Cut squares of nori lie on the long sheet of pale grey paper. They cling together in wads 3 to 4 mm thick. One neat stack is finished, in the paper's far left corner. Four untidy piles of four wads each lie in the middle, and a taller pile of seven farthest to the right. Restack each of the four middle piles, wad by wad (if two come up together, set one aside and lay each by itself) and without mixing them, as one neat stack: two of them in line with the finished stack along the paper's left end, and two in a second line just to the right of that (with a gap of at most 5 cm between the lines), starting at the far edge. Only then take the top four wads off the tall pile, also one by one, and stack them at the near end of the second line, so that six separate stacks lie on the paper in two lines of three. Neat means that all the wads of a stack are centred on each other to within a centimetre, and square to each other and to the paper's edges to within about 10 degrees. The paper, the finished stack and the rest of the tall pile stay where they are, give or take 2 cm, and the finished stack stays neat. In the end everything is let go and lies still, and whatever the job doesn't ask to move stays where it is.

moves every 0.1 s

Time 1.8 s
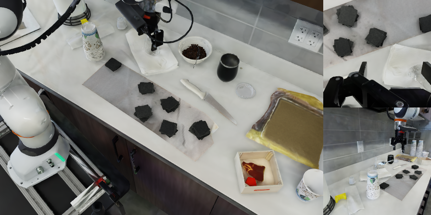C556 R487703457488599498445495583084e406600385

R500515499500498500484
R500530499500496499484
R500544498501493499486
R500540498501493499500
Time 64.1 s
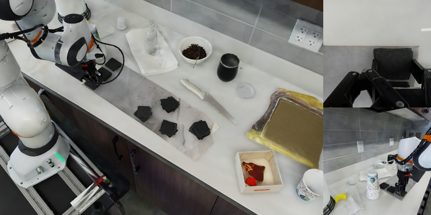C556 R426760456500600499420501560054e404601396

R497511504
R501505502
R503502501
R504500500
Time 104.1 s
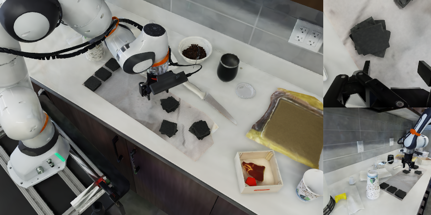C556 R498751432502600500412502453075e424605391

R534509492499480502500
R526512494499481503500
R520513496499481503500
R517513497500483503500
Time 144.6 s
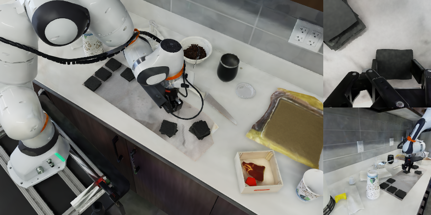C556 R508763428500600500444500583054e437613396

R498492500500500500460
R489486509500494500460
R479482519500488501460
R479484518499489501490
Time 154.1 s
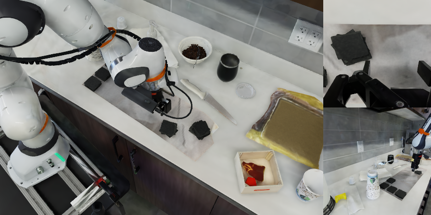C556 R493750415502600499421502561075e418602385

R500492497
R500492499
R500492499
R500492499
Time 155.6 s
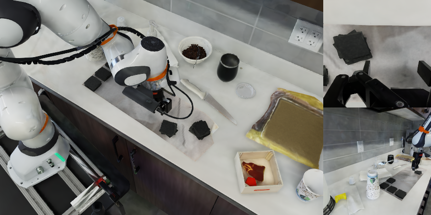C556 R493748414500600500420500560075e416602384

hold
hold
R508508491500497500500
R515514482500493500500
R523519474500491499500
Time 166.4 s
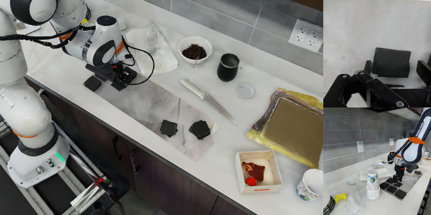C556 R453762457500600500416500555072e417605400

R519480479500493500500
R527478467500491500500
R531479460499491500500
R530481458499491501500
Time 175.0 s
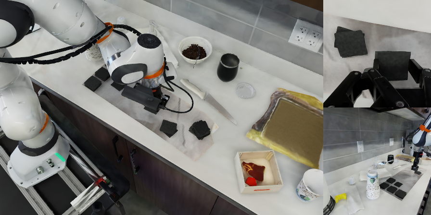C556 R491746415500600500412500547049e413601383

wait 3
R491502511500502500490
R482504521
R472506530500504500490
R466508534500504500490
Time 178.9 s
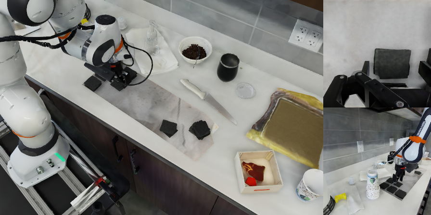C556 R454761457500600499421500561077e416605399

R528481469500495500500
R533483461500494500500
R531488459500495501500
R529492458500494501500
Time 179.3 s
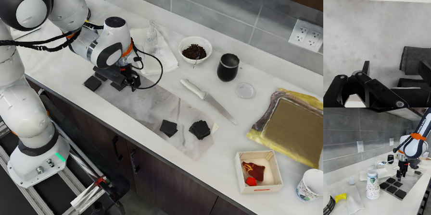C556 R464758448501600499418501558076e416603395

R528494458500494501500
R526495460501494501500
R526495460501495501500
R527494461501494501500
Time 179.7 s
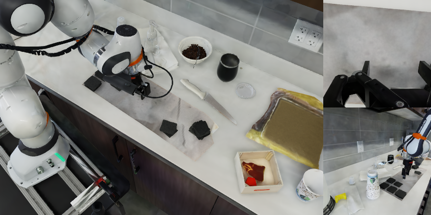C556 R474758437501600499416501554076e418603392

R526494463501494501500
R528494464501494501500
R530494464501494501500
R529495466501495501500
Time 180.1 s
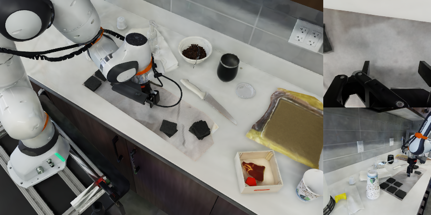C556 R483757427501600499414502550076e420603389

R531496466501495501500
R531498465501494502500
R530499467501494502500
R531502467501494502500
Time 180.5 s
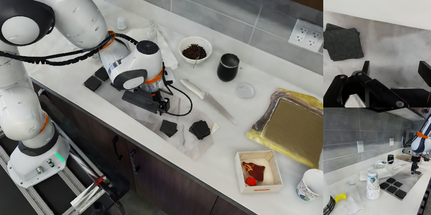C556 R492756417501600499412502547076e422604387

R531504468501495502500
R529505470501495502500
R522505478501496502500
R518506482501496502500
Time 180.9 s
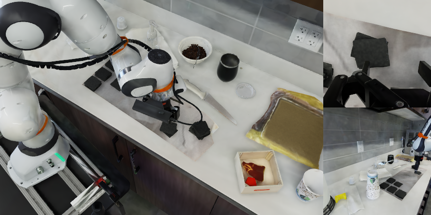C556 R500757408501600498410502544076e427606386

R515507486502496502500
R513507487502496502500
R512507488502496501500
R510506489502496501500
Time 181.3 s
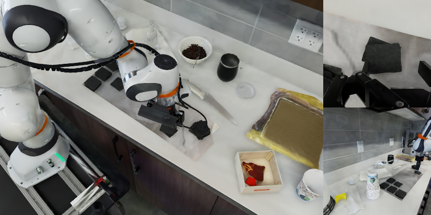C556 R504759405501600498409501542076e430607386

R508504492502497501500
R506505494502497501500
R505506495502496501500
R505508496502496501500
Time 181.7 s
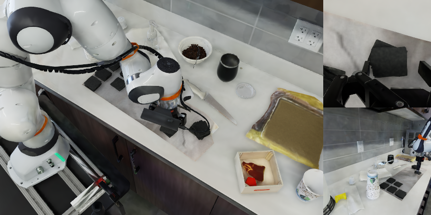C556 R506760402500600498408501539076e432608386

R505508496502496500500
R504506497502497500500
R504504498502497500500
R504502499502498499500
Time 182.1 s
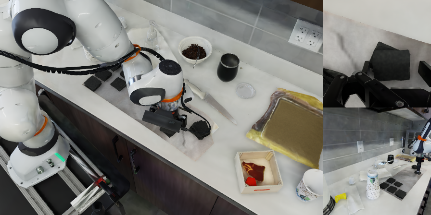C556 R506762402499600498407500537076e434609386

R504500499502498499500
R503500499
R503500499
R502500499
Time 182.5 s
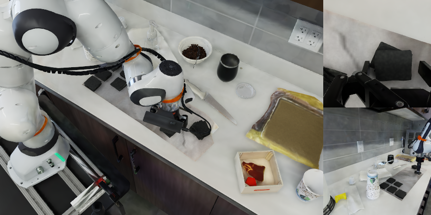C556 R507762401500600498407500536076e434609386

hold
hold
R499500502
R498500502
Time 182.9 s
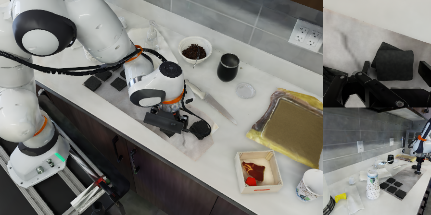C556 R507762401500600499407500536076e435609386

hold
hold
hold
hold
R499500499500501500460
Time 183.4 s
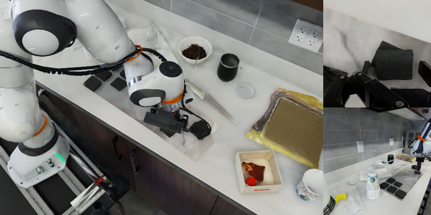C556 R507762402500600499407500536075e435609386

R499500500500501500460
R499500500500501500460
R499500500500501500460
R499496500500500500460
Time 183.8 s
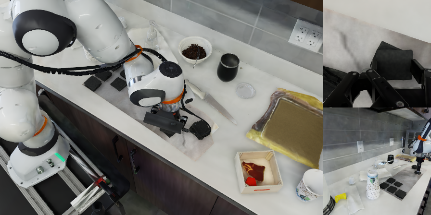C556 R507762402500600499407500536054e434609386

R499492500500500500460
R490486510500505500460
R480480520500510500460
R479481520500510500490
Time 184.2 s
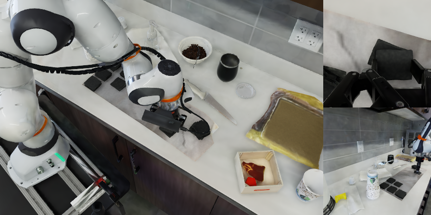C556 R506761404500600500408500540054e433608386

R472478526500511500490
R470479526500511501490
R469479525499511501490
R473482519499509501490
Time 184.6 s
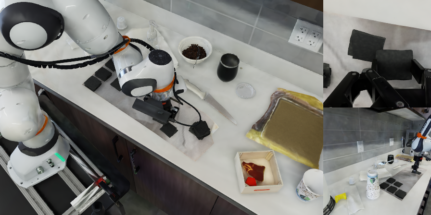C556 R499757411501600501413501549054e426606386

R473472519499511501490
R472462520499514501490
R478466515499511501490
R483473508498507501490
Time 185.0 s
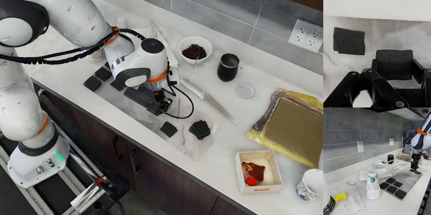C556 R494750417501600502419500558054e419603385

R488484501498504501490
R491492498498502501490
R493495498498501501490
R494496498
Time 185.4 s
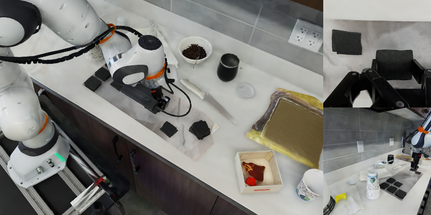C556 R492748417501600501420500560054e416602384

R496495499
R498495500
R499496499
R500498499
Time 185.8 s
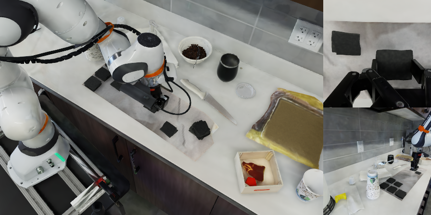C556 R491747418500600500420500560054e414601384

hold
hold
hold
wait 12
R491503510
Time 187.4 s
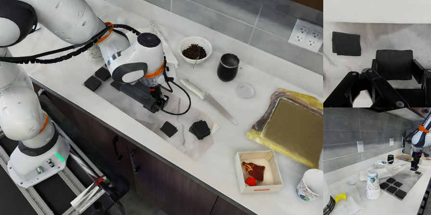C556 R491747417500600500420500560054e414601384

R482505520
R473506529
R468506534
R467506534
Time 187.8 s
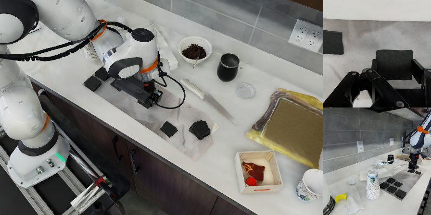C556 R484749425499600499419499559054e413601385

R468505533
R468504532
R469504532
R469503532
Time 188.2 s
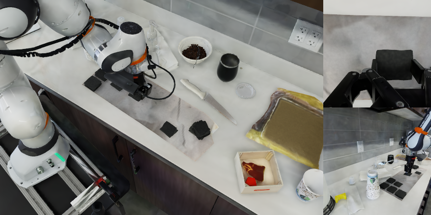C556 R474751435499600499419500559054e412601388

R469504532
R469505532501502499490
R469506532
R469509532
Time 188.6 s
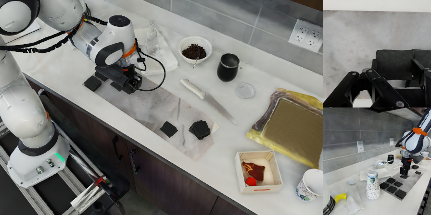C556 R465752445499600499420500559054e411601390

R469513532
R470517531
R472519530
R480520523
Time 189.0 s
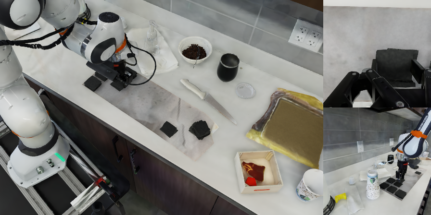C556 R455756453499600499420500559054e412602394

R487521517
R495515511
R500509509
R502504508
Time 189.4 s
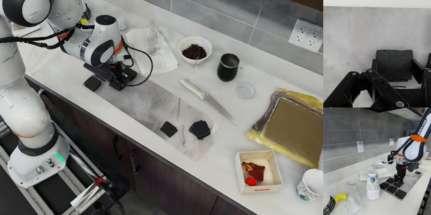C556 R452760455499600499420500560054e415604398

R503501507
R503500506
R503500506
R502501505
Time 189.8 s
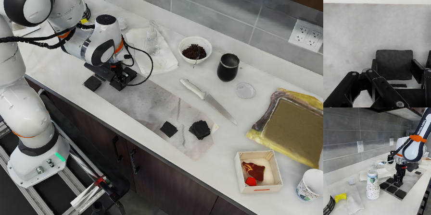C556 R453760456500600499420500560054e415604398

R501501503
R500501502
hold
hold
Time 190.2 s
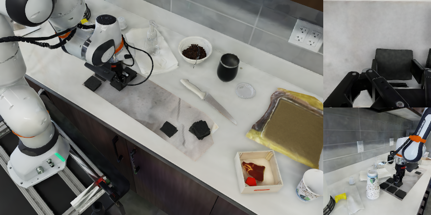C556 R453761457500600500420500561054e416605399

hold
R500500499500500500514
R500501499500501500512
R501496498500501500522
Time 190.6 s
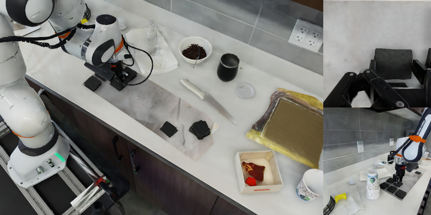C556 R453761457500600500421500561063e416605399

R502492498500500500516
R510486489500500500507
R519480479500501500500
R527481468
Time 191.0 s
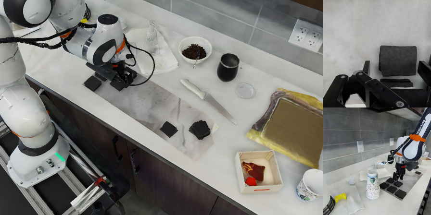C556 R457759456500600501422500562075e416604397

R531484460
R529488458
R527492456499500501500
R526494457
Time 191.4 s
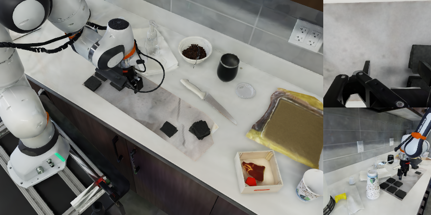C556 R466757447501600500422501563075e416603394

R524494459
R525494459
R526494459
R525494461500499502500
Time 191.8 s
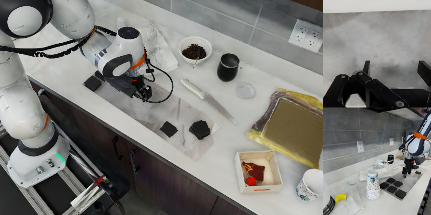C556 R477757435501600500423501564075e418603391

R527494462
R529494463500500502500
R528494465
R529496465
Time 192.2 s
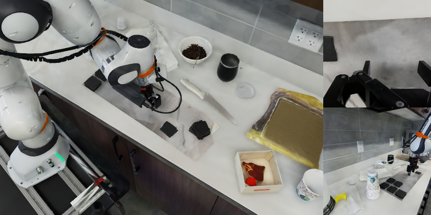C556 R486756424502600500424502565075e420603388

R530497465
R529499466
R530504466500499502500
R529508467
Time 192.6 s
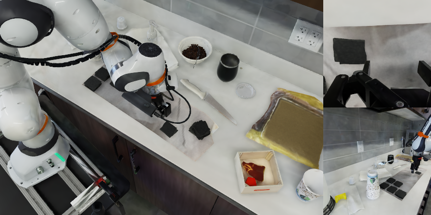C556 R495755414502600499424502565075e423604386

R527511470
R521510477501499503500
R518510481
R516509484
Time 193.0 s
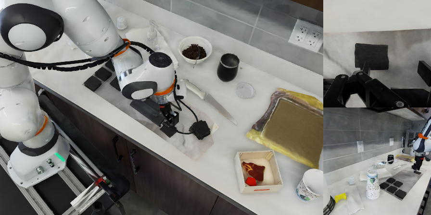C556 R501758406501600499425502566075e428606386

R514508486501499502500
R513507487
R511506489
R508504491
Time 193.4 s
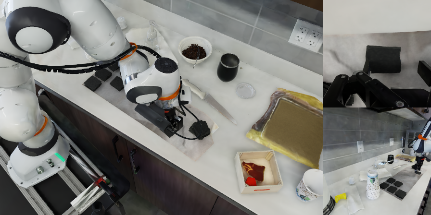C556 R505760403501600499425501566075e432608386

R506505493
R505506494501500501500
R505507494
R505508494
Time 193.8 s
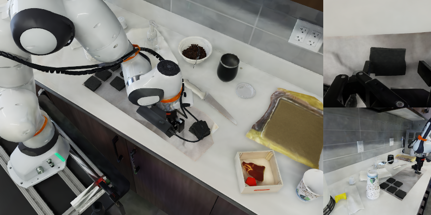C556 R506762402500600499425501566075e434609386

R505506495
R504503496
R503501497
R503500497
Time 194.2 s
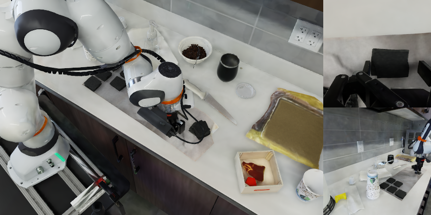C556 R506763402500600499426501567075e435610386

R502499497
R502499497
R502499497
R501500498
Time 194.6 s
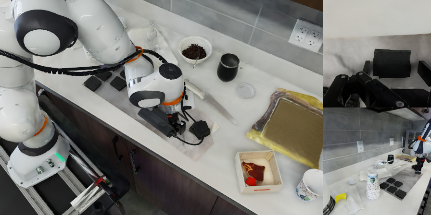C556 R507763401500600500425500566075e435610386

hold
hold
hold
hold
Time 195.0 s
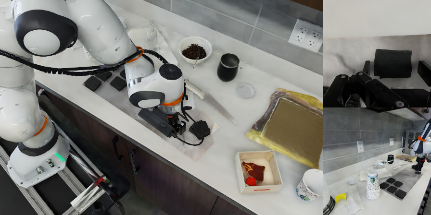C556 R507763400500600500425500566075e435610386

R499500501500500500460
R499500501500500500460
R500500501500500500460
R499500501500500500460
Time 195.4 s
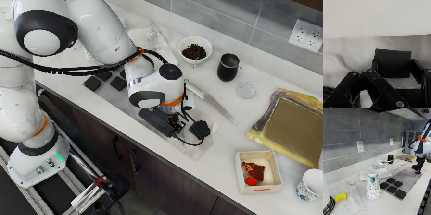C556 R507763400500600500425500566053e435610386

R499496501500500500460
R499492501500500500460
R490486511500499500460
R480480521500497500460
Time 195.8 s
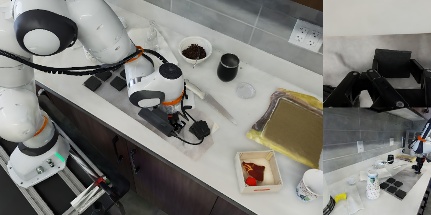C556 R507763402500600500424500565052e434609386

R479480520
R470479523
R466479522499499501490
R465479522
